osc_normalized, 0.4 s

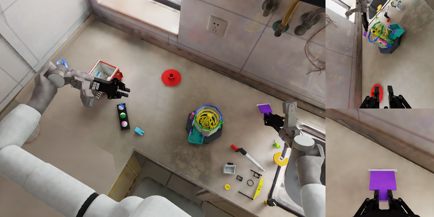R 689 -228 50, 65 45 -62, 57 -82 0, 16. L 405 360 223, 35 -84 -41, -67 8 -74, 16. Camera 99 26 1024, 36 19 -91, 47 -88 0

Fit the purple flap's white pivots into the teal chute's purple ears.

[-0.356, 0.037, 0.369, -0.251, -0.141, 0.597, 1.00, 0.000, 0.000, 0.000, 0.000, 0.000, 0.000, 0.55]
